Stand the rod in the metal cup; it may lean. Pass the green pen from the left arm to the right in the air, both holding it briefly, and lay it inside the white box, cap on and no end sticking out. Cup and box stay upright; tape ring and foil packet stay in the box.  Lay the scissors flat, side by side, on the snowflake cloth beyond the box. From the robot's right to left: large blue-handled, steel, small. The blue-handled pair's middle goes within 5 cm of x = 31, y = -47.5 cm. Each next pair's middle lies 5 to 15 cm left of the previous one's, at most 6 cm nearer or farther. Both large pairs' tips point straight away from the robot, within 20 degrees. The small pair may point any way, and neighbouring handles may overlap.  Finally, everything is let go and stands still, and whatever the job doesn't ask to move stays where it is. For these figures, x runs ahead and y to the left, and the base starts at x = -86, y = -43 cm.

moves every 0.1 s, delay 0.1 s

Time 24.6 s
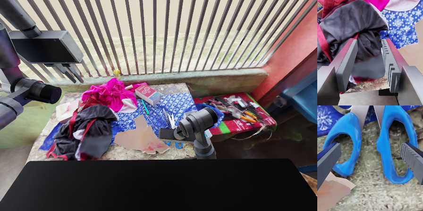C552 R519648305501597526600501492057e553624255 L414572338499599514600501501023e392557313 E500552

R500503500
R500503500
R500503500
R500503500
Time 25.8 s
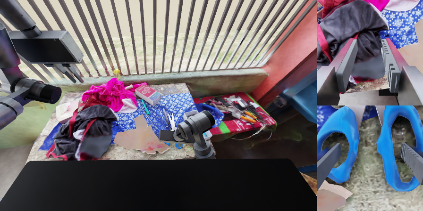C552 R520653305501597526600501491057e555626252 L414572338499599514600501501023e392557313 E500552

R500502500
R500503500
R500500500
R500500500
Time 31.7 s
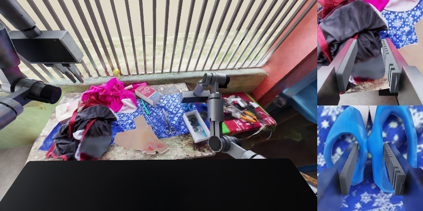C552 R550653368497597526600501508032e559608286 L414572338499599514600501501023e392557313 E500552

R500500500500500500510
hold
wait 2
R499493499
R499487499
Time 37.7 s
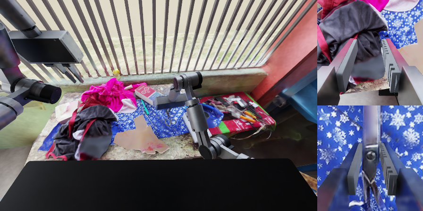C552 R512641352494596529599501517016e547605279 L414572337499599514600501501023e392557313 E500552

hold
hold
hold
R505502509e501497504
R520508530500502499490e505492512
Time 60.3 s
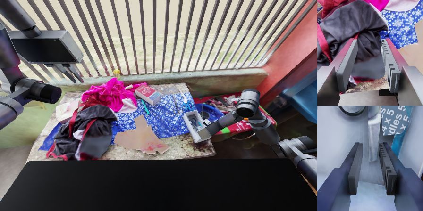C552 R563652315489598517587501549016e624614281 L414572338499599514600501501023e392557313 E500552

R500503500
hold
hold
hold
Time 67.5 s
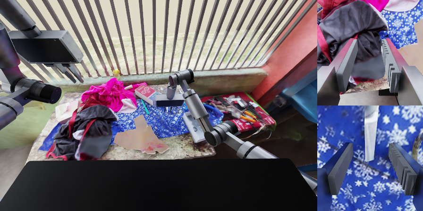C552 R514653358499598519600500504034e553599290 L414572337499599514600501501023e392557313 E500552

R500487500501500501500
R500475500500500502500
R497467500500499509500
R495463499500498516500
R496463500500498517500
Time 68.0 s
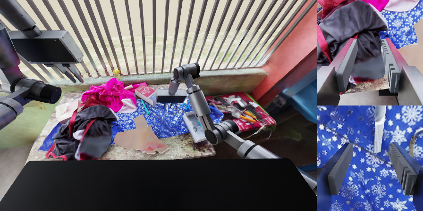C552 R512638357482597519598517507034e555598292 L414572337499599514600501501023e392557313 E500552

R496465499499498517500
R496465499499498518500
R496464499500498518500
R496464499500498518500e501496502
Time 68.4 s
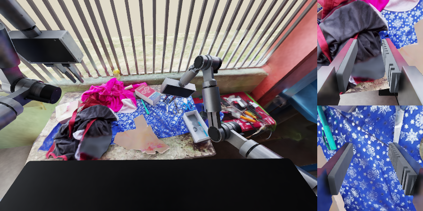C552 R510622357456588517590543510034e558598294 L414572337499599514600501501023e392557313 E500552

R496464499499497518500e500495503
R495464499499497518500
R495464499500498518500
R496464499500498518500
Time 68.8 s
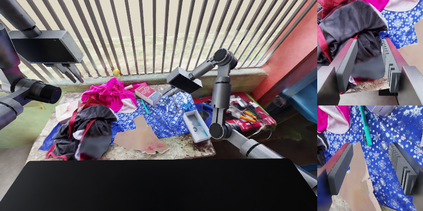C552 R508607356433573513574566512034e559596295 L414572338499599514600501501023e392557313 E500552

R496464499499498517500
R498480500499499509500
R499495500
hold
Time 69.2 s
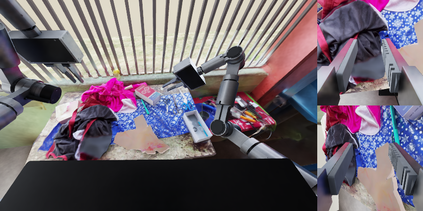C552 R507599356424564512565575513034e559595296 L414572338499599514600501501023e392557313 E500552

hold
L502502502499499500500e502501500
L510509506498497499500e506506501
L520519511498494498500e511513501
L528529516497491497500e516519501
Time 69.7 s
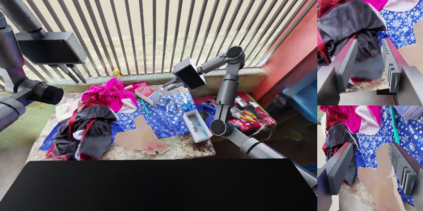C552 R507599356424564512565575512034e559595296 L418576340500599512600499506023e395560313 E500552

L534537520497489498500e520523500
L538545522498488499500e524526499
L540553524499487500500e528530496
L541558525500487501500e531532494
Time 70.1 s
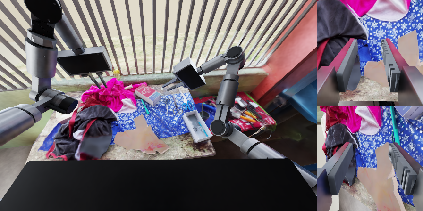C552 R507599356424564512565575512034e559595296 L436599351499600509596498527023e406573312 E500552

L540561524502487503500e532532491
L539563522505489505500e532532488
L538562520507492505500e533532485
L535557516508494505500e532529483
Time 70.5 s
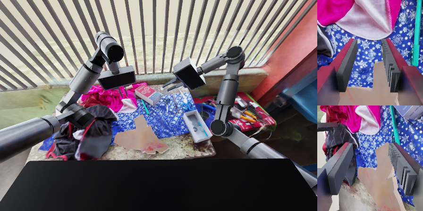C552 R507599356424564512565575512034e559595296 L451622360492598516591501541023e418584308 E500552

L533551513509496506500e531526481
L532543511510498506500e529522481
L531535509511500505500e525519481
L528526506510502503500e521516483
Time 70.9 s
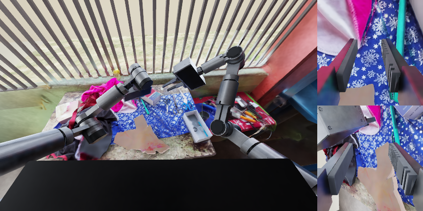C552 R507599356424564512565575512034e559595296 L466643366482593532590502544023e431595300 E500552

L524520504508503503500e517512485
L518513503506502502500e513507489
L511506501503501501500e507504494
L504502500e503501498
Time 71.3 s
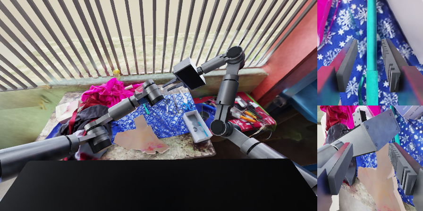C552 R507599356424564512565575512034e559595296 L472647368481590539591501542023e436598296 E500552

hold
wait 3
L501501499
L501503498
L500502498
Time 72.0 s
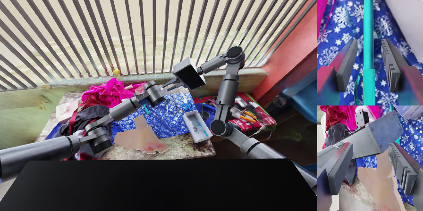C552 R507599356424564512565575512034e559595296 L473648367481590539591502542023e437599295 E500552

L500502498
L500503498
L500503499
hold
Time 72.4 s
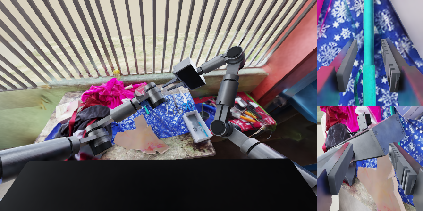C552 R507599356424564512565575512034e559595296 L473649366481590539591502541023e437599295 E500552

L500501500
L500502500e503504496
L500503500e503504495
L500504499
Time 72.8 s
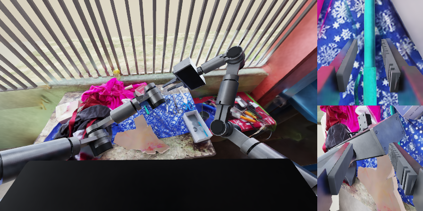C552 R507599356424564512565575512034e559595296 L473650367481590539591501542023e437600294 E500552

L500504499
L500504500
L500503500
L500503500
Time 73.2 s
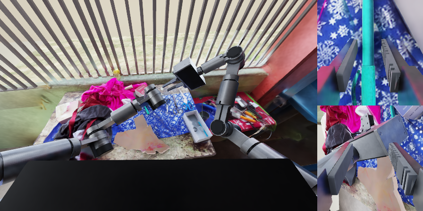C552 R507599356424564512565575512034e559595296 L473652366481590539591501541023e438601293 E500552

L500503500
L500502500
L500502500
L500503500
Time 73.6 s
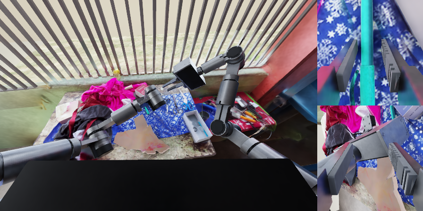C552 R507599356424564512565575512034e559595296 L473653366481590539591501541023e438601293 E500552

L500503500
L500500500
L500500500
L500500499
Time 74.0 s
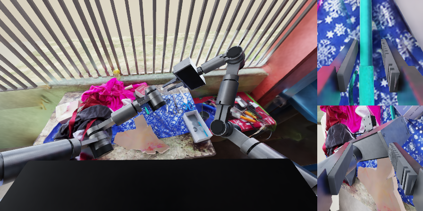C552 R507599356424564512565575512034e559595296 L474653366481590540591501541022e438601293 E500552

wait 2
L499500500500500500478
L499500500500500500478
L500500500500500500488
L500499500500500500491
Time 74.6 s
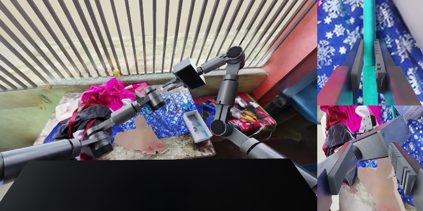C552 R507599356424564512565575512034e559595296 L474653367481590540591501541010e438602293 E500552

L500499500500500500491
L500500500500500500491
L501489499500500499491
L503478497501501498491
L510468491503503492491
L516460486504504487491
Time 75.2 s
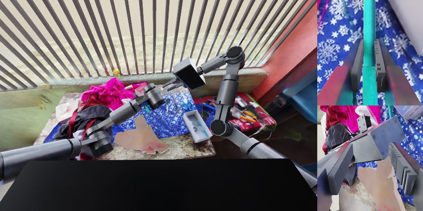C552 R507599356424564512565575512034e559595296 L477642364490590543592491539010e437603292 E500552

L518458483504504486491
L518458482504504485491
L511476490503502491491
L502496498
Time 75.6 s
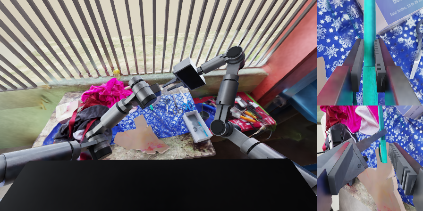C552 R507599356424564512565575512034e559595296 L483629359507588547591475534010e435605291 E500552

hold
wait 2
L501498503501500498491e495500502
L503491512506500493491e482503506
L506484518511501488491e465505510
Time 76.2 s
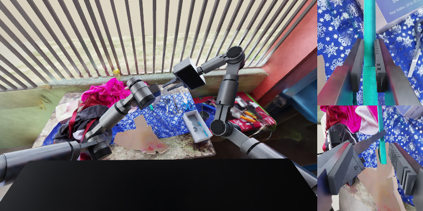C552 R507599356424564512565575512034e559595296 L484627362513584552588467532010e428606293 E500552

L509478516513503484491e451504513
L512475506512505481491e442501513
L513476491509507480491e438497511
L512481476504510481491e439494507
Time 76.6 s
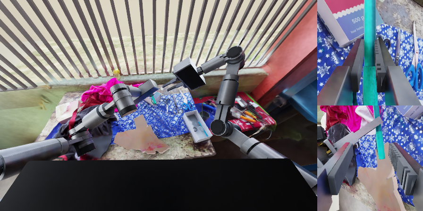C552 R507599356424564512565575512034e559595296 L489618363537569563578441520010e410606296 E500552

L510487467499510483491e445491504
L506493469497508488491e458490502
L501497479497505494491e475493500
L500499492499502498491e491497500
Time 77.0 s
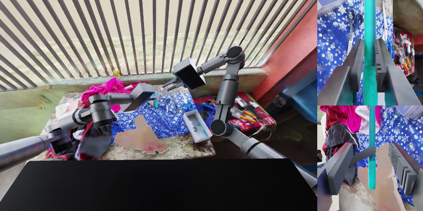C552 R507599356424564512565575512034e559595296 L493615351556561555567427513010e392603298 E500552

hold
hold
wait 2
R490509503e495503495
R467528508e485507486
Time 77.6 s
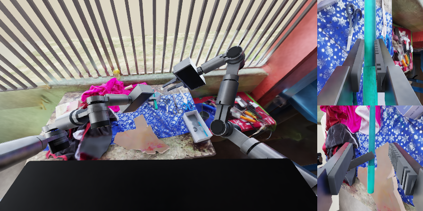C552 R504602358425564513566575512034e557596294 L493615350557561555567427512010e390603298 E500552

R450542508e477509480
R459536503e481507482
R482515500e492503492
R496502499
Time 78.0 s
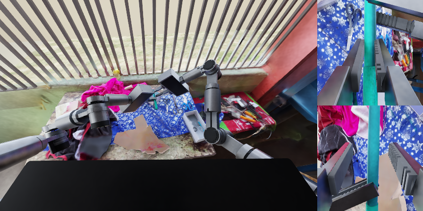C552 R490614358425565511566574513034e552598290 L493615350557561555567427512010e390603298 E500552

hold
hold
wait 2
R501502501500500501466
R501504501500500500466
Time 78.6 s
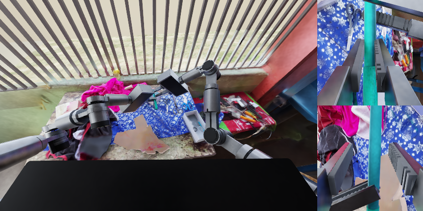C552 R490614359424564512566574513023e552598289 L493615350557561555567427512010e390603298 E500552

R501502500500500500477
R500500500500500500490
R500500500500500500492
R500500500501500500492
R500500500500500500492
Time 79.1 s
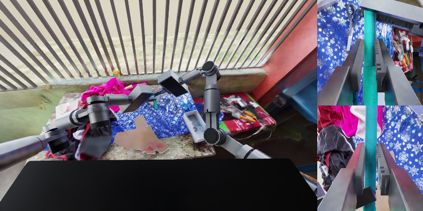C552 R490614359424564512565575512009e552598289 L493615350557561555567427512010e390603298 E500552

hold
hold
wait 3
L500500500500500500527
L500499500500500500527
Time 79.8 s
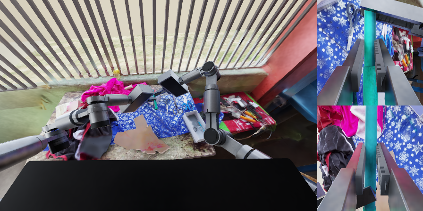C552 R490614359424564512565575512009e552598289 L493615350557561555567427512023e390603298 E500552

L500499500500500500519
L500500500500499500506
hold
hold
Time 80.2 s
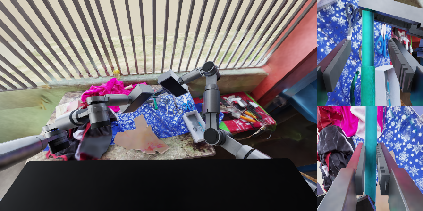C552 R490614359424564512565575512009e552598289 L493614350557561555567426512035e390603298 E500552

hold
L494494495
L489489490
L483484485e502510493
L479478481e506513491
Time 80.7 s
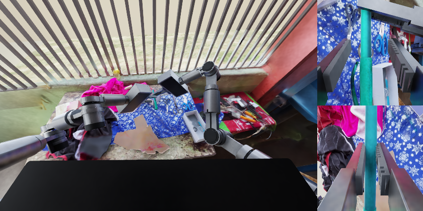C552 R490614359424564512565575512009e552598289 L489609346557561555567427512035e389603297 E500552

L479478479
L478478479
L487487489e504503498
L497497498e508507496
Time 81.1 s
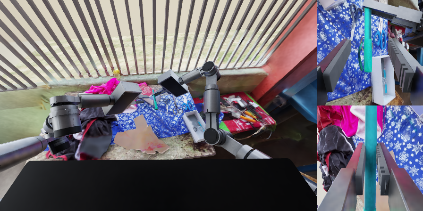C552 R490614359424564512565575512009e552598289 L481600338557560555566426512035e390604296 E500552

hold
hold
hold
R508502500501500498492e503502500
R530508501504501491492e513509502
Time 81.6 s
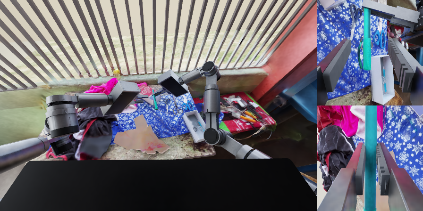C552 R492614359425565512566574513009e554600289 L481601338557561555566426512035e392605296 E500552

R556515499507501483492e525516503
R575522490508501476492e535522502
R584526480509500471492e543526500
R583530469507498469492e547526497
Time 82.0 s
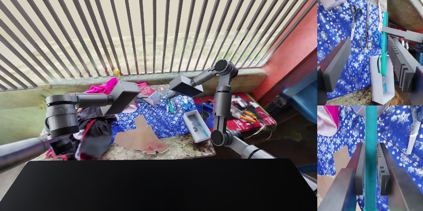C552 R526625353456587523589540521009e569608290 L481601338557561555566426512035e392605296 E500552

R577529461505496469492e547523494
R567528458502495471492e543519493
R552522464501496477492e534513492
R531513478500498487492e521508494
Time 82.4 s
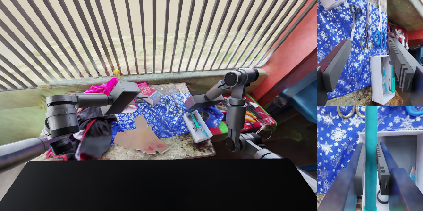C552 R550635338488596525596505527009e582615288 L481601338557561555566426512035e392605296 E500552

R511505492500499495492e508503498
R502501499
hold
hold
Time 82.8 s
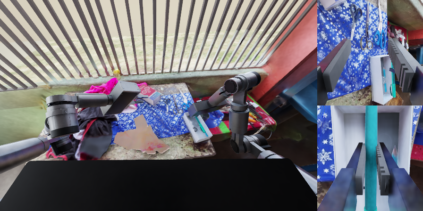C552 R553637336492596525596501528009e588619284 L481601338557561555566426512035e392605296 E500552

hold
R503511499e504507492
R507532497e511518477
R508537495e513520474
R504518496e507509487
R501503499
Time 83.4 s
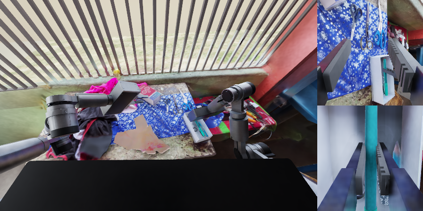C552 R556648335492597525596501528009e590623280 L481601338557561555566426512035e392605296 E500552

hold
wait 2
R500502500
R500504500
R500504500
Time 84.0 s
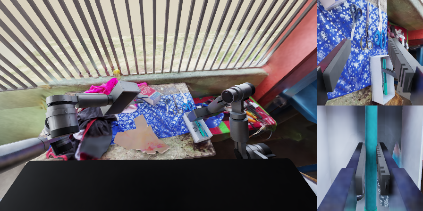C552 R555648335492596525596500528009e591623279 L481601338557561555566426512035e392605296 E500552

R500505500
R500504500
R500504500
R500504500
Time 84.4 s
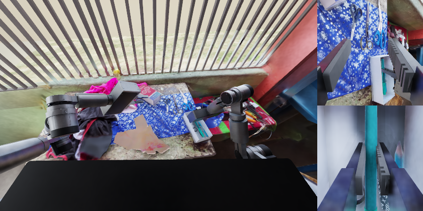C552 R555650335492596525596501528009e591624278 L481601338557561555566426512035e392605296 E500552

R500504500
R500504500
R500504499
R500504500
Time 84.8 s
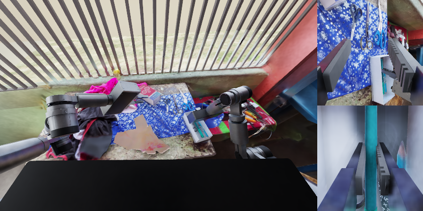C552 R555652335492596525596501528009e591625277 L481601338557561555566426512035e392605296 E500552

hold
hold
hold
hold
R501499500500500500514
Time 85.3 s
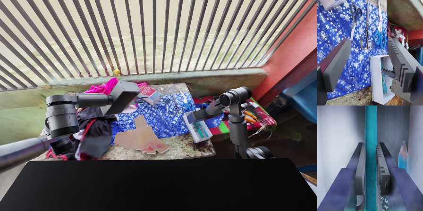C552 R555652335492596525596501528012e591625276 L481601338557561555566426512035e392605296 E500552

R500499500500500500514
R500500500500500500508
hold
hold
